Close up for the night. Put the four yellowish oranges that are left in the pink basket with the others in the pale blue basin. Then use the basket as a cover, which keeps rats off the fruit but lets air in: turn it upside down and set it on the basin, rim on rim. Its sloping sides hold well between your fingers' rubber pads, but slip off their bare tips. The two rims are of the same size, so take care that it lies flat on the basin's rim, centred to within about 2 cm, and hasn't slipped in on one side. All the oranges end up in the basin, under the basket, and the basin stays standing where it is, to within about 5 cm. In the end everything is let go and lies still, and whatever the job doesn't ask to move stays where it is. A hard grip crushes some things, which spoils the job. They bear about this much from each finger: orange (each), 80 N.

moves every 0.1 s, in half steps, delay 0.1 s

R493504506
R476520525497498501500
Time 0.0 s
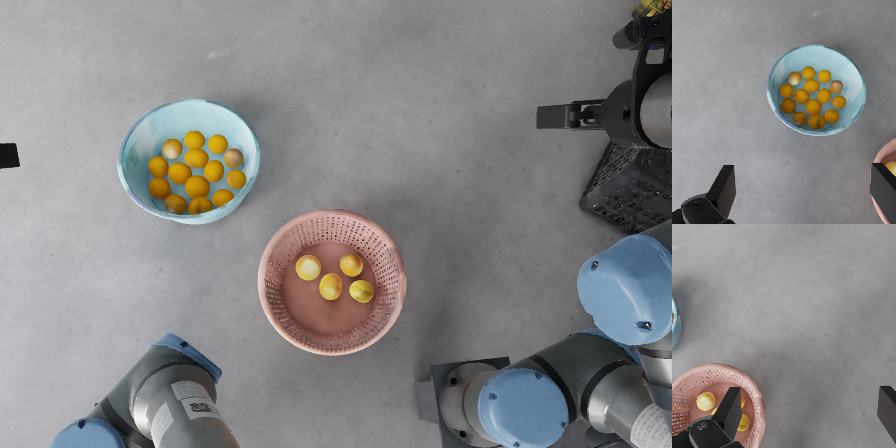C571 R583639336494587549599502510088 L395640316495588548600501509088

R448544552496494500500
R418572576491492501500
R390598590489490500500
R366626595487488501500
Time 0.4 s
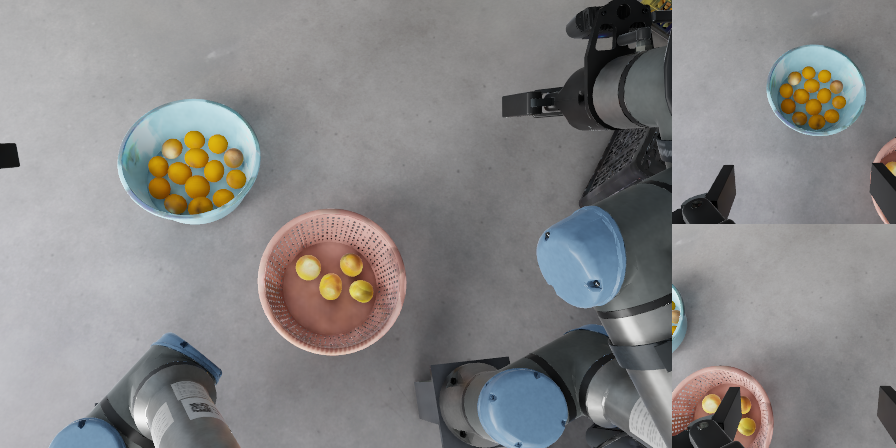C571 R573648346492588546599503513088 L395640316495588548600501509088

R345654593487486501500
R329682580484484502500
R323706559483484499500
R321728533481482498500
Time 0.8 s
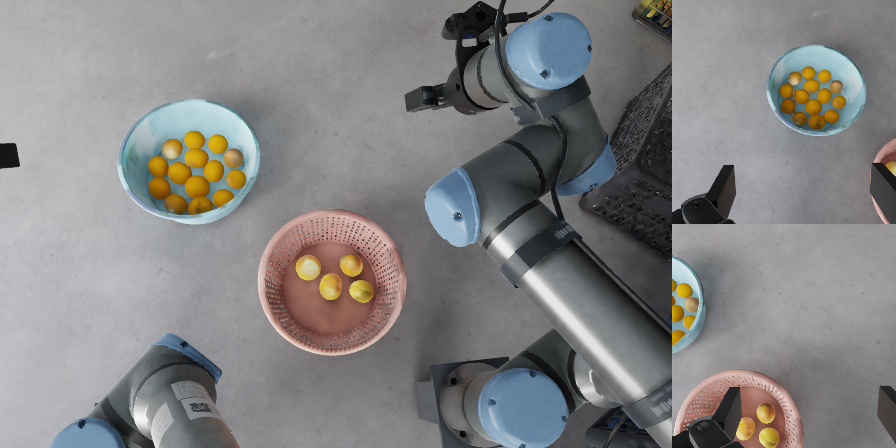C571 R544677362487592537597505522088 L395640316495588548600501509088

R327742503482482497500
R340752473482482497500
R360754445483484495500
R383750422483484493500
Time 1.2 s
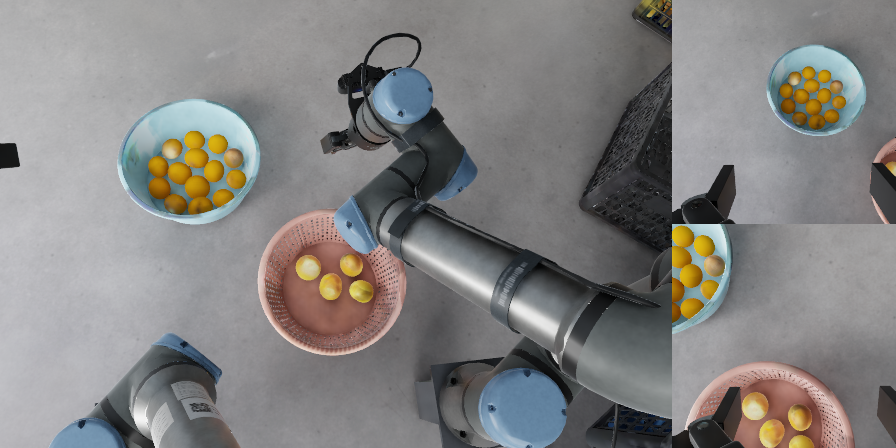C571 R513721362485596525595506532088 L395640316495588548600501509088

R411738403483486493500
R436718395483486493500
R459694391486488492500
R479668396488488493500
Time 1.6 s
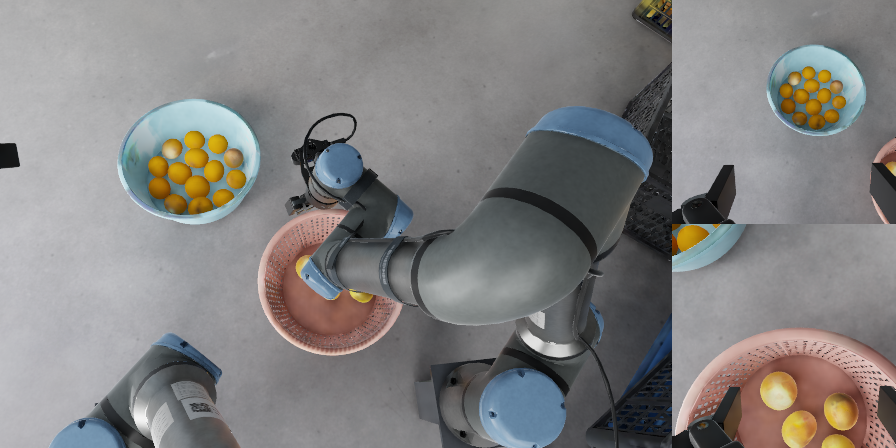C571 R497763345488598514591506540088 L395640316495588548600501509088

R493642404490490493500
R504612419492492494500
R507580438495494496500
R508548462
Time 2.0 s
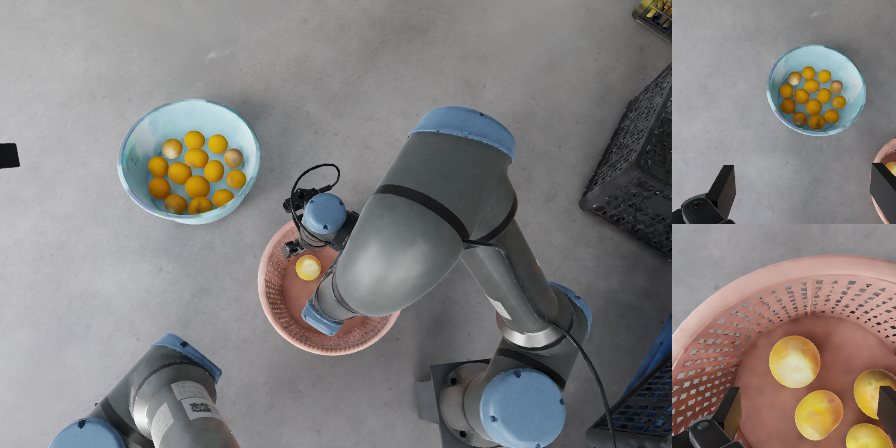C571 R496788329491599507589505545088 L395640316495588548600501509088

R503522484
R500506496
hold
hold
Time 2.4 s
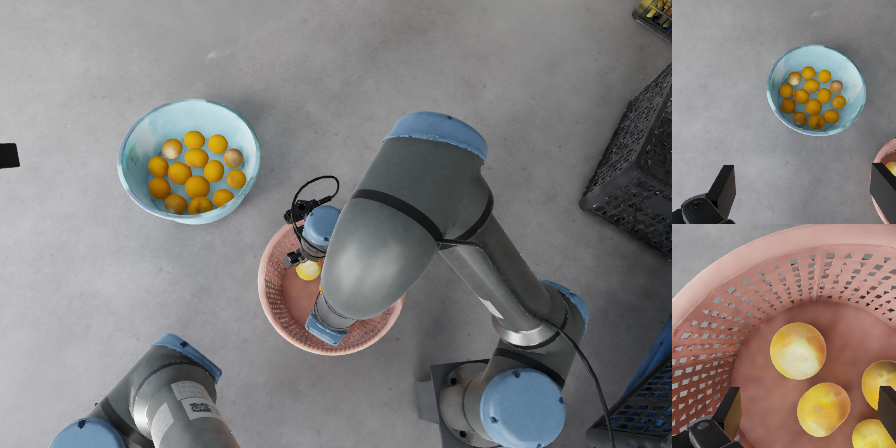C571 R496792325491599507589505546088 L395640316495588548600501509088

hold
R496528500
R488592502
R489650500
R495642496
R502578494
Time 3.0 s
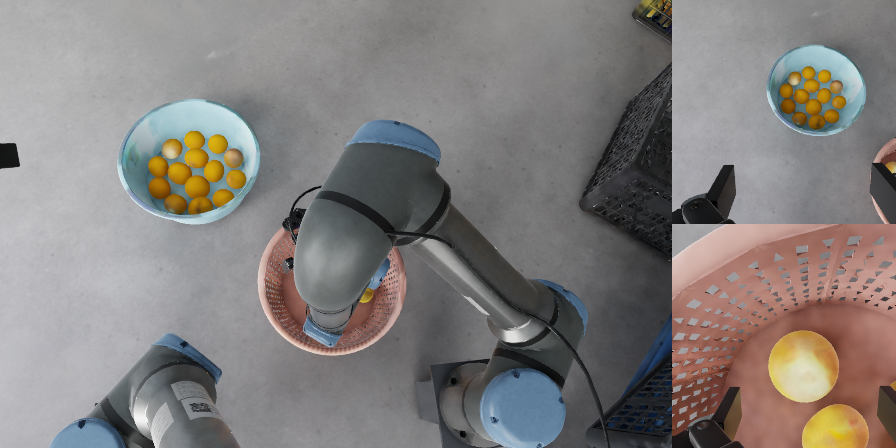C571 R495809325491599507589505546088 L395640316495588548600501509088

R501522498
hold
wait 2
R497524503
R493570506
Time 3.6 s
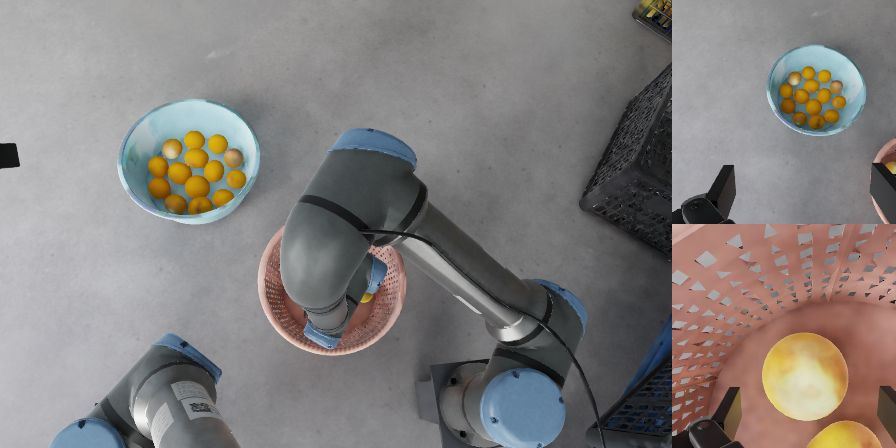C571 R495816325491599507589505546088 L395640316495588548600501509088

R493590506
R499560502
R502518501
hold
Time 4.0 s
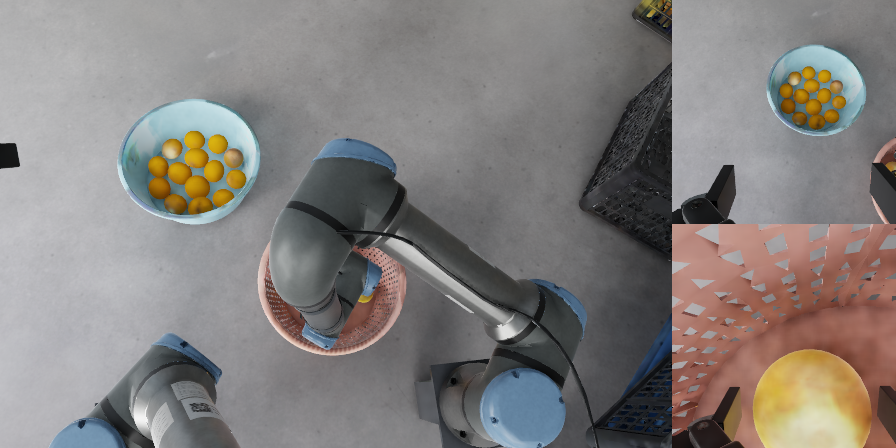C571 R494827326491599507589505546088 L395640316495588548600501509088

hold
hold
R500498500498500499460
R500498500498500499460
R498498499500500500460
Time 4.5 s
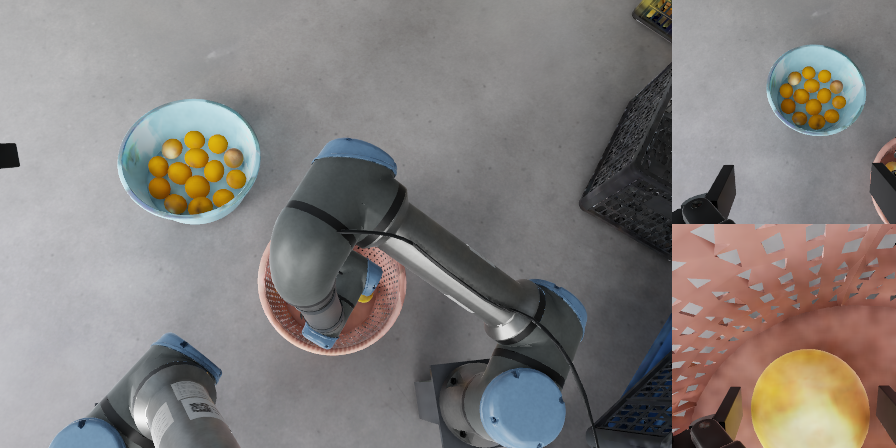C571 R494827326492599506589504546079 L395640316495588548600501509088

R497498501500500500460
R497500501500500500460
R501502498498500499460
R500500500500500500460
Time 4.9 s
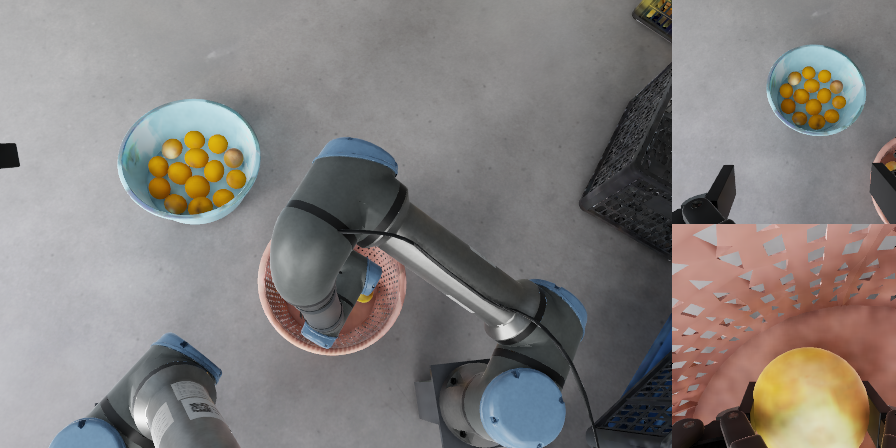C571 R494827326492599506589504546065 L395640316495588548600501509088

R500500500500500500460
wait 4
R503484499
R503468497
R506430496
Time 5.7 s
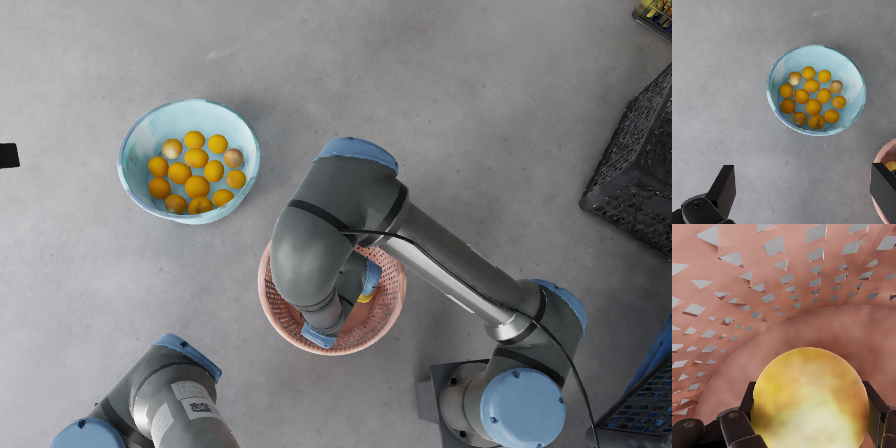C571 R494826325492599506589504546065 L395640316495588548600501509088

R506404496
R507386494
R507388494
R503388497
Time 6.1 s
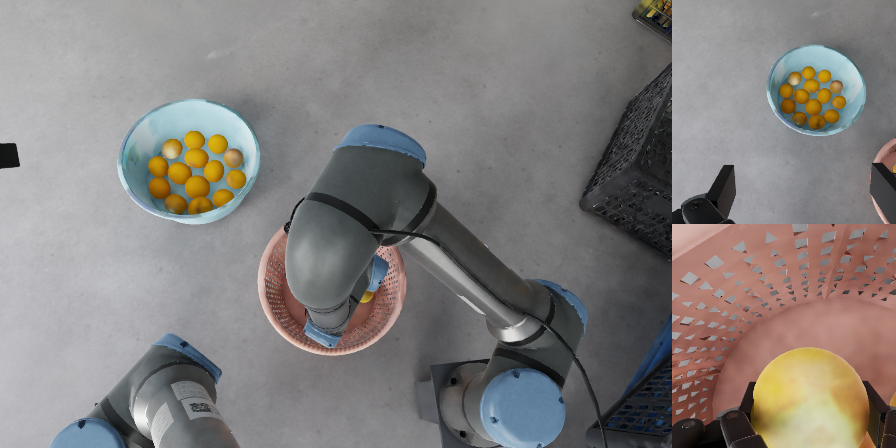C571 R496809325492600506589504546065 L395640316495588548600501509088

R497388501
R486390512
R479392519
R465396531
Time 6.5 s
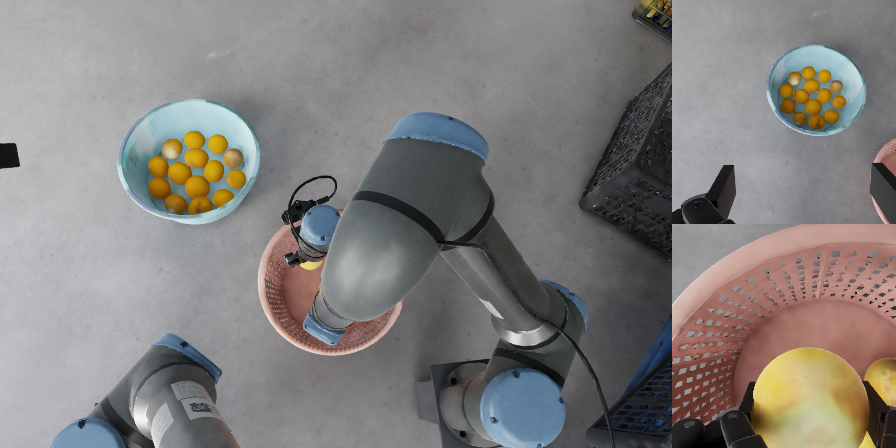C571 R495791325492600506589504546065 L395640316495588548600501509088

R456400538
R456420538
R463436532
R479468519
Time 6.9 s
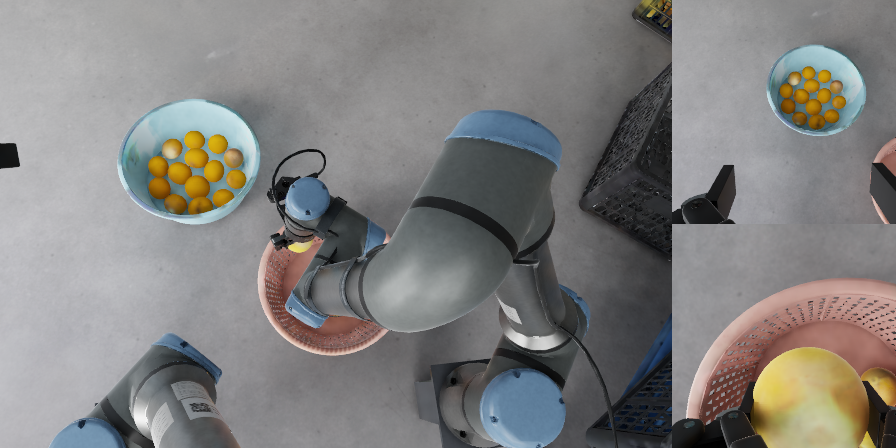C571 R489774331492600506589504546065 L395640316495588548600501509088

R490484509
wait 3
R494500504
R479502515500498500490
R458506532500494500490
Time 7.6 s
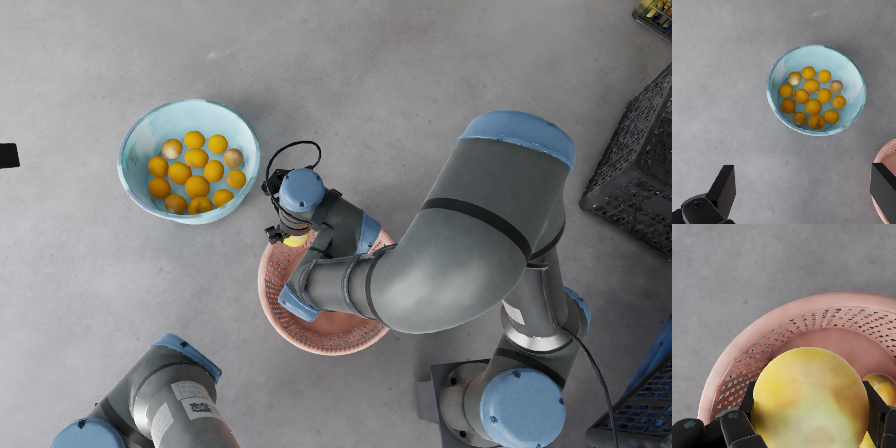C571 R485770334492599506589504546065 L395640316495588548600501509088

R438512548499492497490
R423514563500490496490
R410516575498488495490
R403516585498484495490
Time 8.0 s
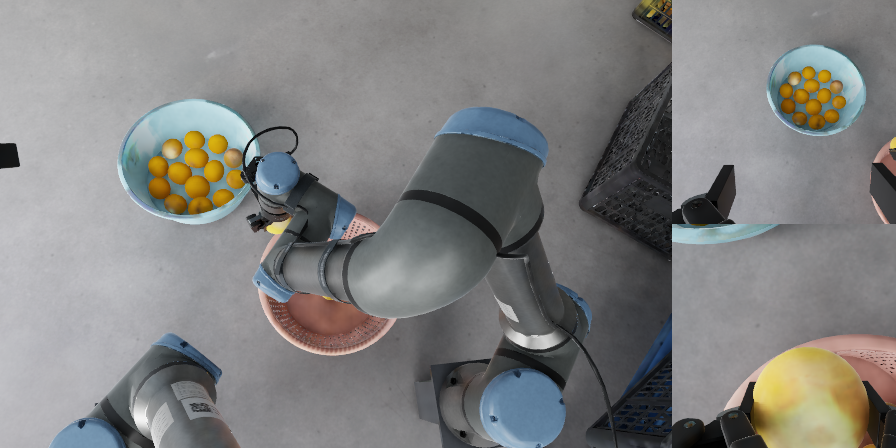C571 R473771343493600505586503551065 L395640316495588548600501509088

R400518592498484495490
R398518596498484495490
R402518597498484495490
R410516594498482495490
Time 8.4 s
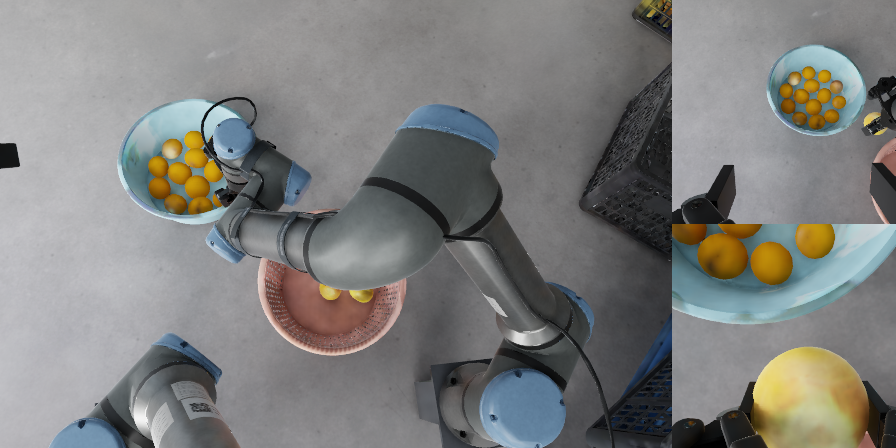C571 R455774360496600504581501559065 L395640316495588548600501509088

R419514589498482495490
R429514585498482495490
R439512578497484497490
R450512568497486497490
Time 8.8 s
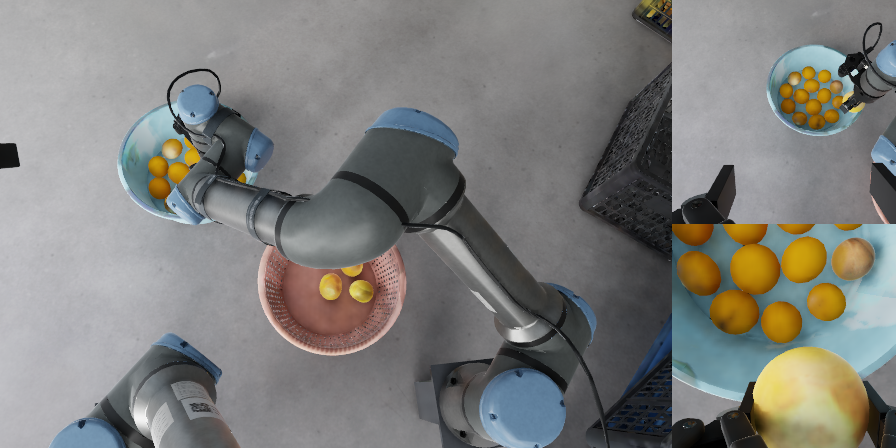C571 R439775376498600502573500568065 L395640316495588548600501509088

R461510557497488497490
R472510545497490497490
R481508533499492497490
R490506519
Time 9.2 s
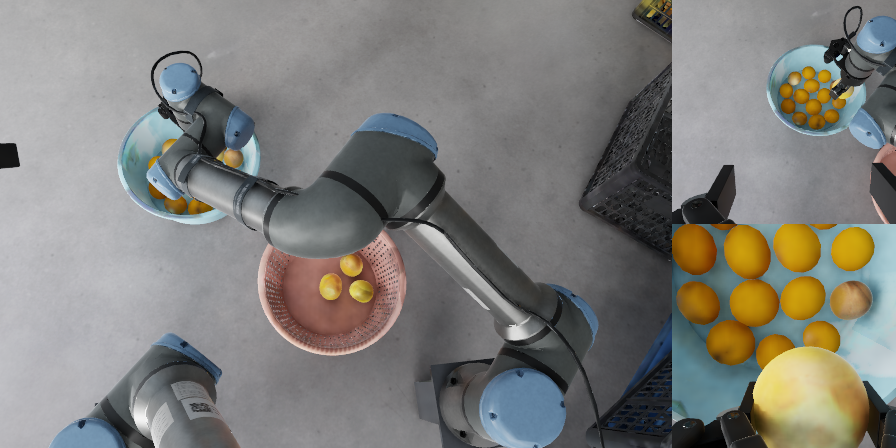C571 R432776386500600500568500573065 L395640316495588548600501509088

R496504509
R501504503
R502504501
R503504499
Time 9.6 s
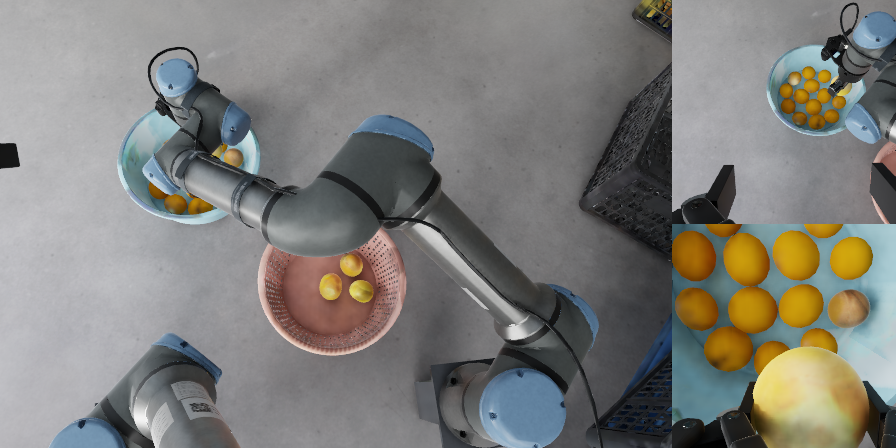C571 R431776388500600500567500574065 L395640316495588548600501509088

R503504499
R502504501
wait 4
R497544503
R493640506
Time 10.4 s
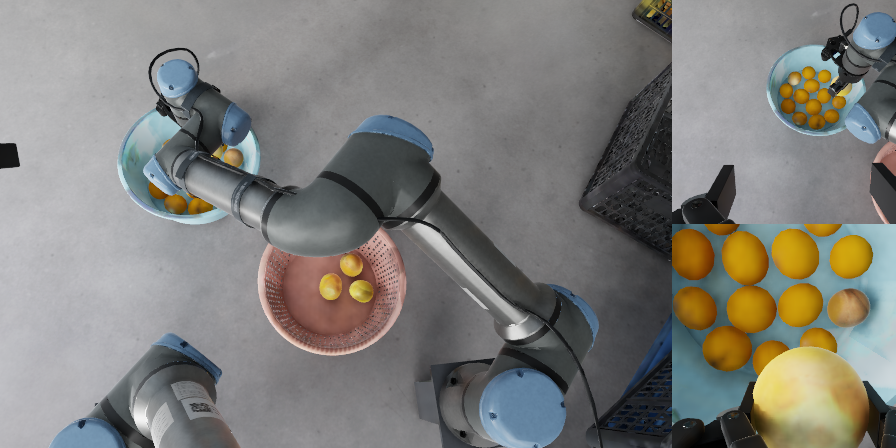C571 R431778388500600500567500574065 L395640316495588548600501509088

R497728503
R505714498
R506616496
R503532499
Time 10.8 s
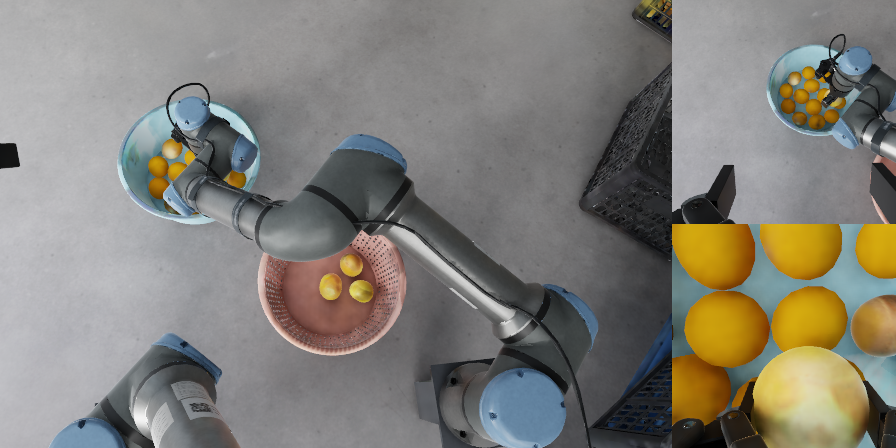C571 R431810389500600500567500574065 L395640316495588548600501509088

hold
hold
hold
R500500500498500499524
R500498500498500499524
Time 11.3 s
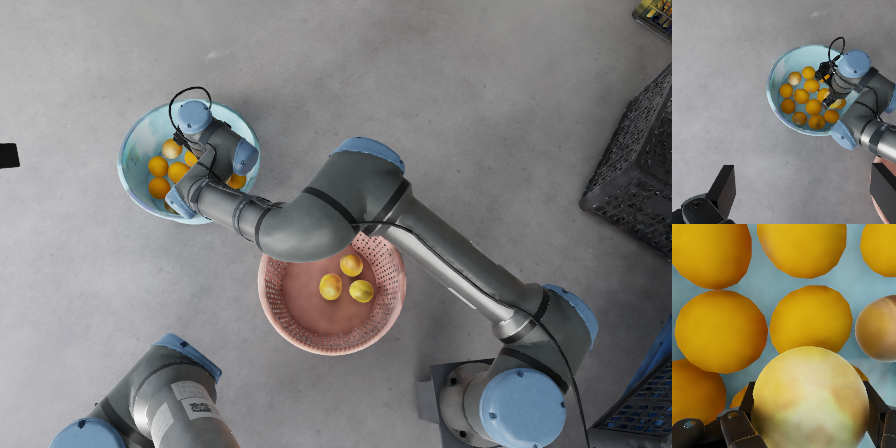C571 R431812389500600500567500574065 L395640316495588548600501509088

R500496500500500500524
R500496500500500500516
R500480500
R497462501
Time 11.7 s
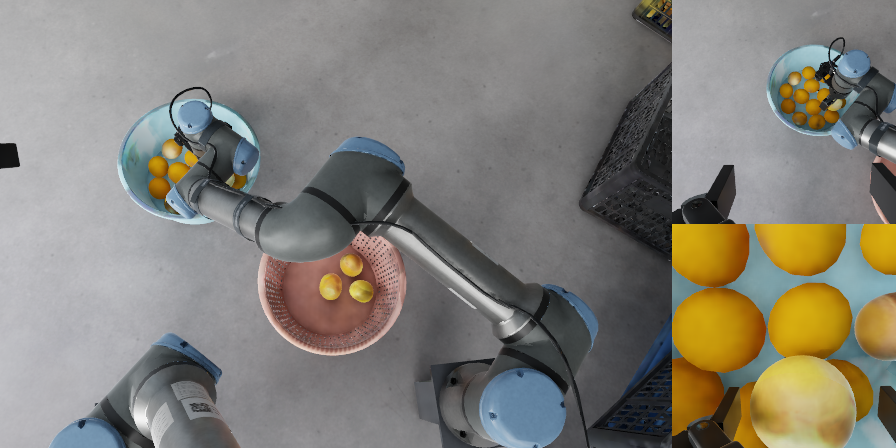C571 R431812388501600500567500574088 L395640316495588548600501509088

R498424499
R497396501
R501376498
R505376493
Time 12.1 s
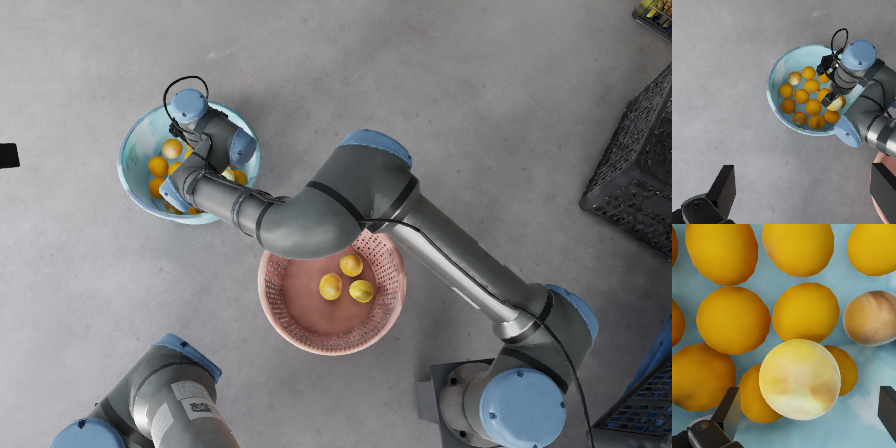C571 R431799388501600500567500574088 L395640316495588548600501509088

R516380483
R523380477
R532388466
R539392460
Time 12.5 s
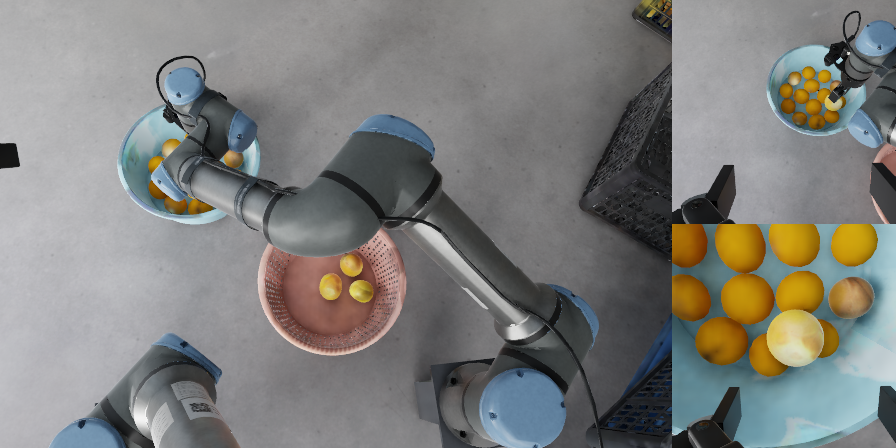C571 R435778385501600500567500574088 L395640316495588548600501509088

R539412460
R533428464
R518460479
R505480489
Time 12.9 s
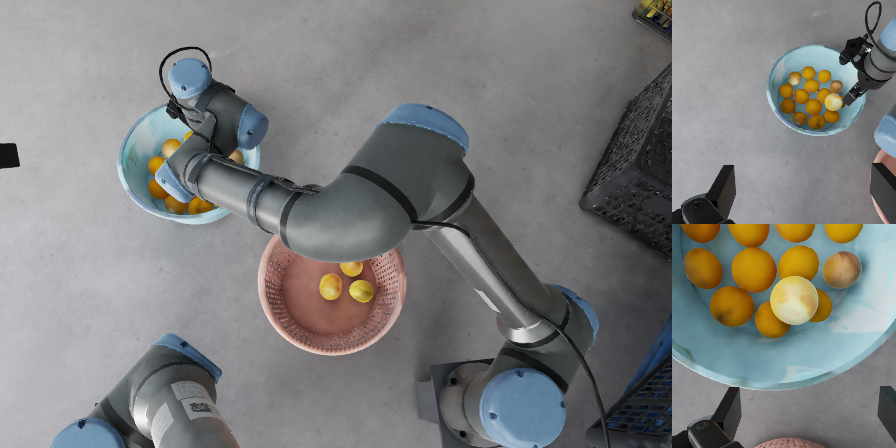C571 R442764379501600500567500574088 L395640316495588548600501509088

R498494499
R498496499
R498496499
R498496499
R498496499
R498496499
hold
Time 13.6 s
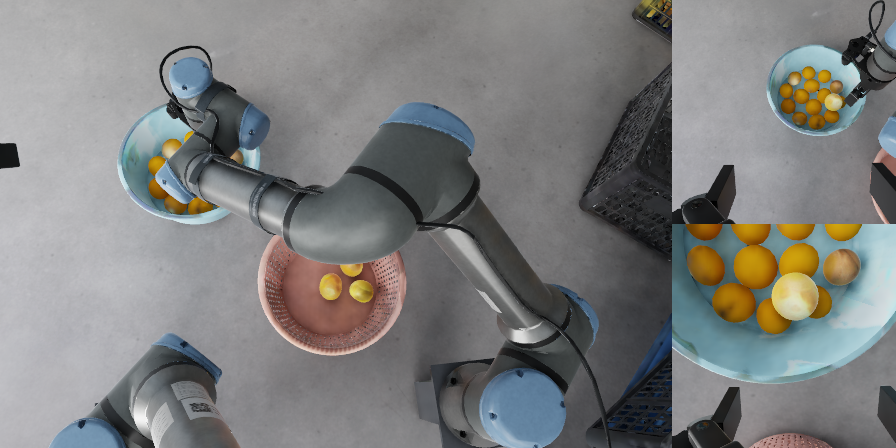C571 R442763378501600500567500574088 L395640316495588548600501509088

hold
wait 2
R504504495
R514516482
R528534464499502497500
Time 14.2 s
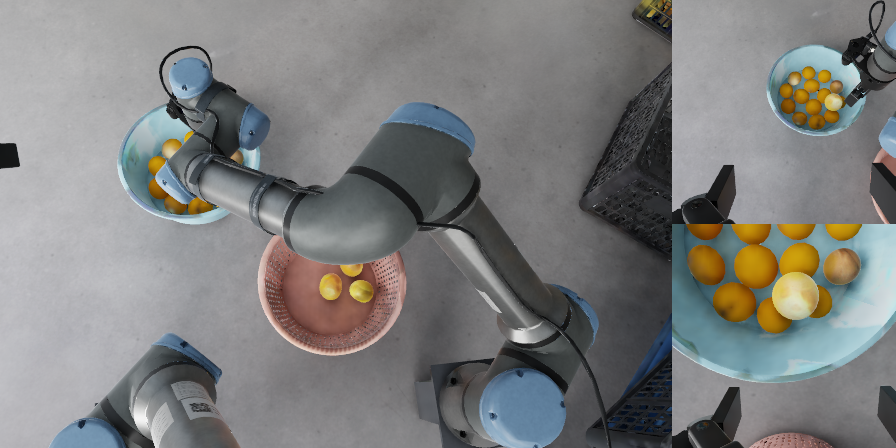C571 R443763378501600500567500574088 L395640316495588548600501509088

R548550444500502496500
R565562428499502493500
R583568412499502493500
R600572399498504490500
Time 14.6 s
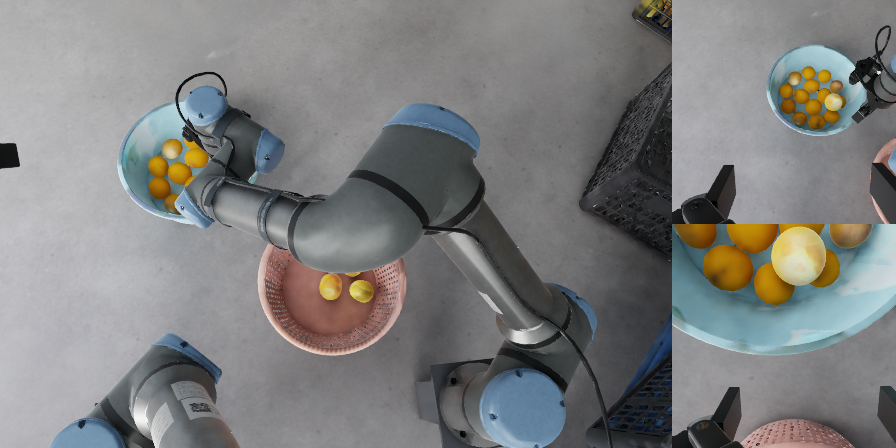C571 R452772367504600499568498573088 L395640316495588548600501509088

R618570387499504491500
R633564381500504489500
R645556379500504489500
R651544380498504488500
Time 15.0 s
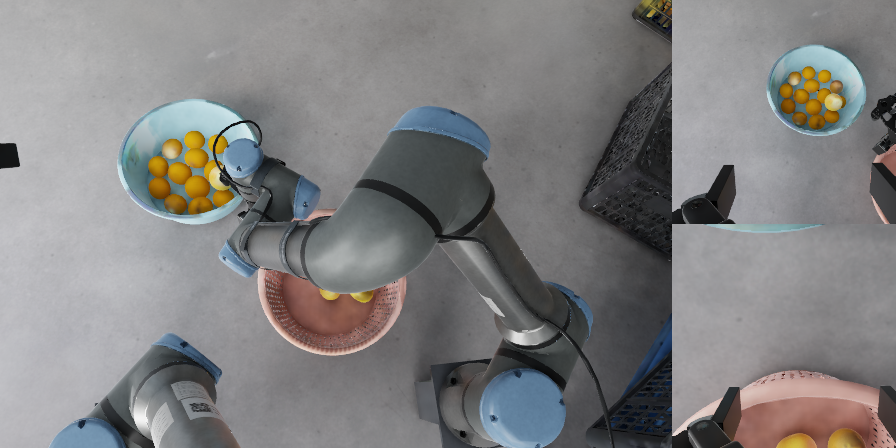C571 R474785346510599498569494572088 L395640316495588548600501509088

R654534383498502490500
R651520390499502491500
R644512402501502492500
R629502416501502492500
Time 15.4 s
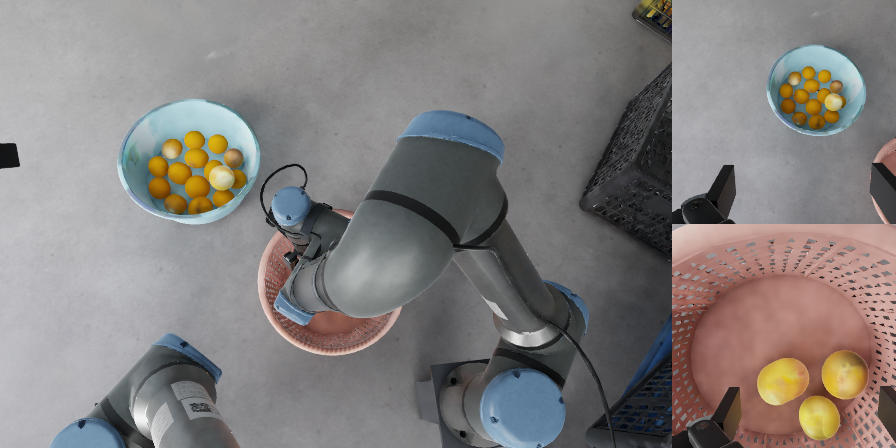C571 R502791324516599497570491571088 L395640316495588548600501509088

R610498431501502494500
R582496450
R549496471501502498500
R520498489
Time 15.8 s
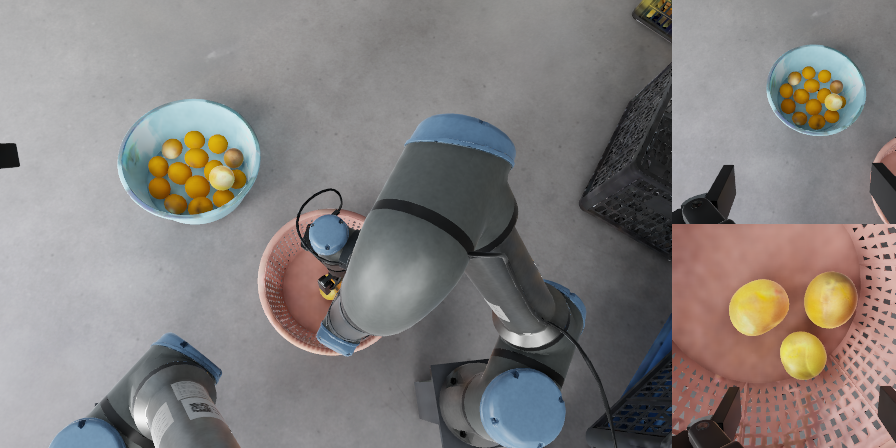C571 R521791312520598497571488570088 L395640316495588548600501509088

R503500497
hold
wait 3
R502512501500496500500
R506544501498488504500
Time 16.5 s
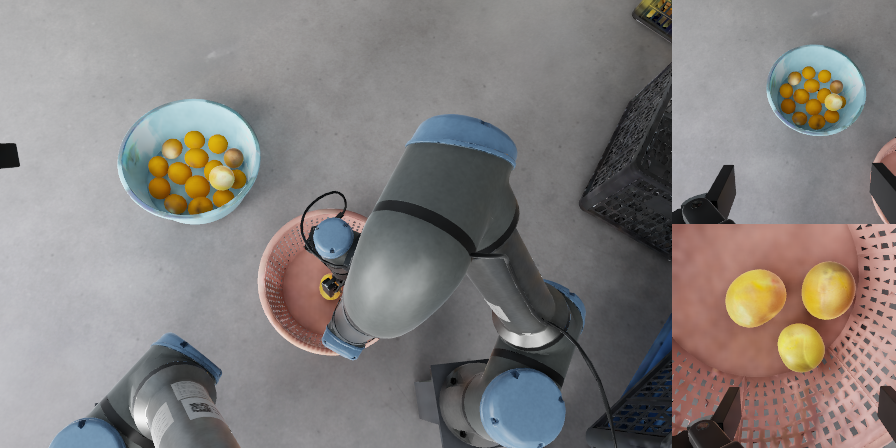C571 R523791311520598497571488569088 L395640316495588548600501509088

R513580499496478509500
R525606498495472513500
R534610493496470514500
R537594490498472510500
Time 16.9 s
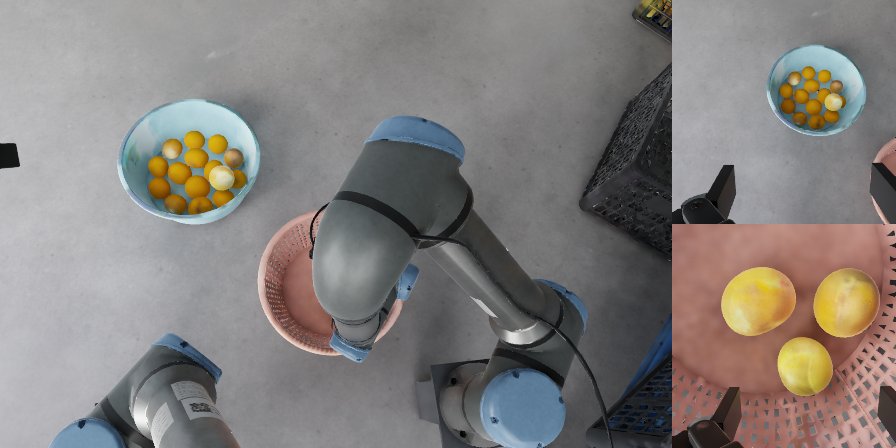C571 R525805311514599498561493579088 L395640316495588548600501509088

R528562490499480508500
R516528494498490504500
R505508498
hold
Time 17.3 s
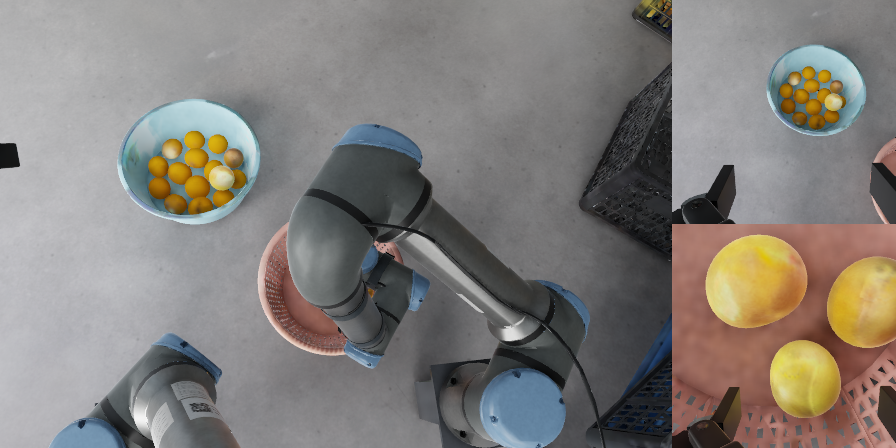C571 R530815310510599498552496585088 L395640316495588548600501509088

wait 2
R503526499
R507572499
R508590497
R507558499
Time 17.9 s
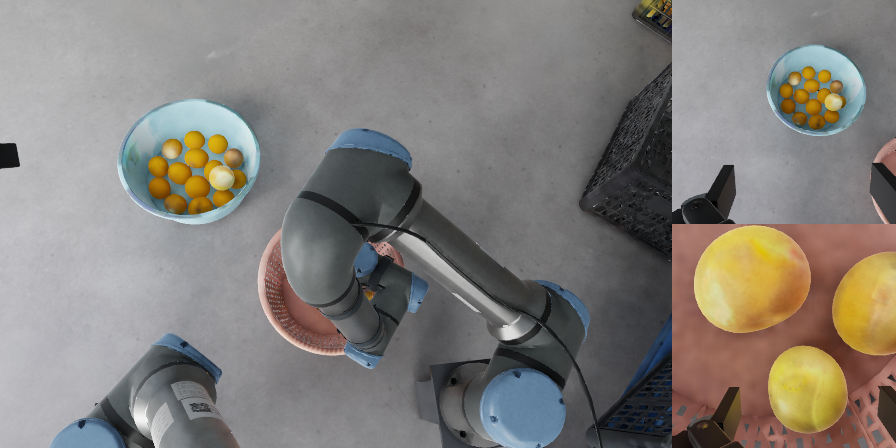C571 R530823310510599498552496585088 L395640316495588548600501509088

R503516499
hold
hold
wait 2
R497500501500502500460
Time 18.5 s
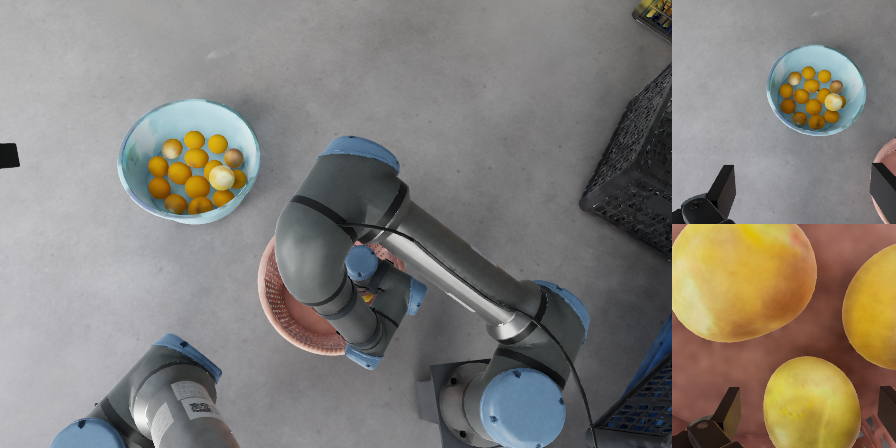C571 R531827309510599498552496585088 L395640316495588548600501509088

R497500501500502500460
R497500501500500500460
R497498501500500500460
R497500501500500500460
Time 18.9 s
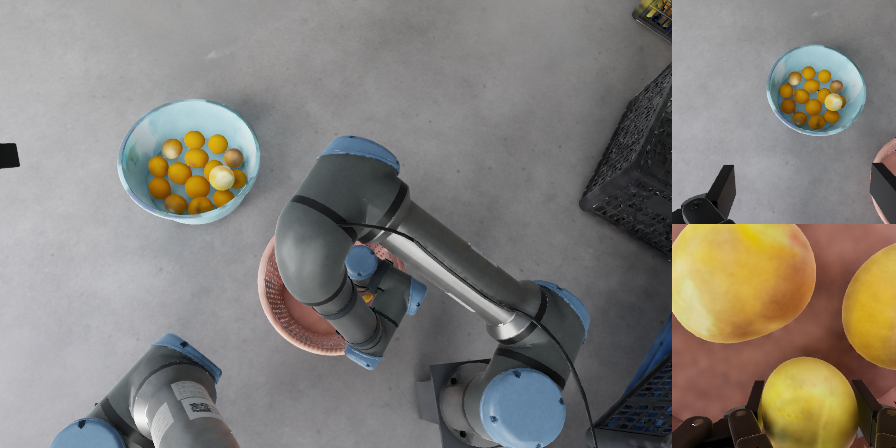C571 R531827309510599498553496585057 L395640316495588548600501509088

R500500500500500500460
R500500500500500500460
R500500500500500500460
R503502499
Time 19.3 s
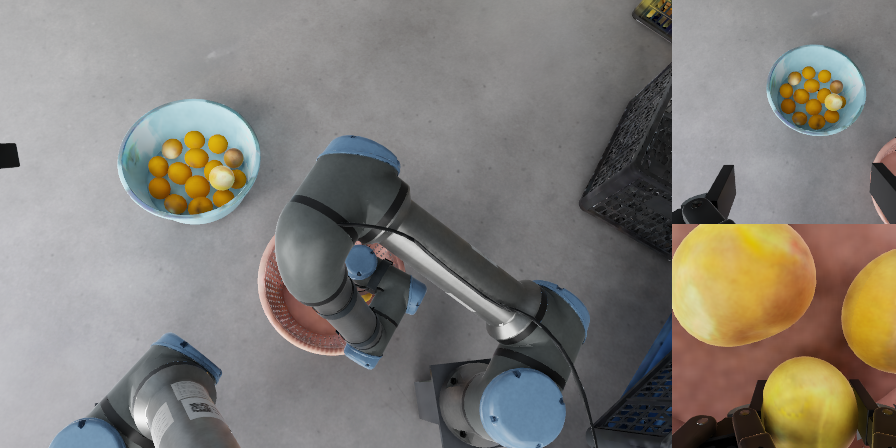C571 R531827310510599498553496585055 L395640316495588548600501509088

hold
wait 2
R500484500
R497466501
R493428501
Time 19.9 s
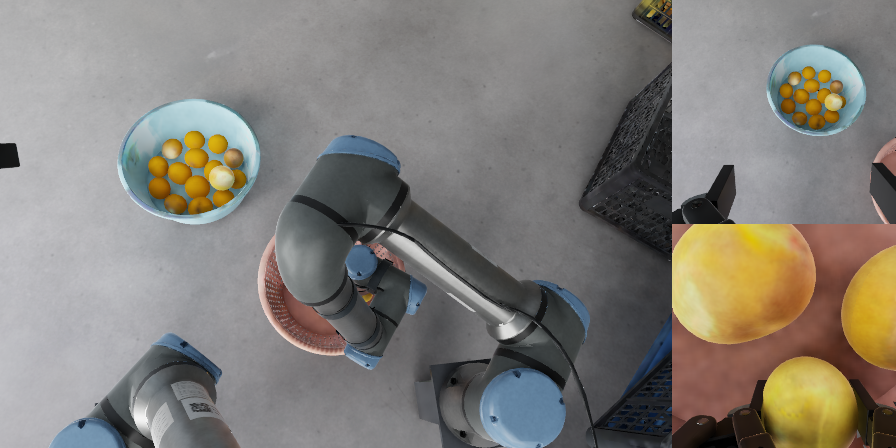C571 R531826309510599498553496585055 L395640316495588548600501509088

R488404503
R486386503
R483386504
R482386506
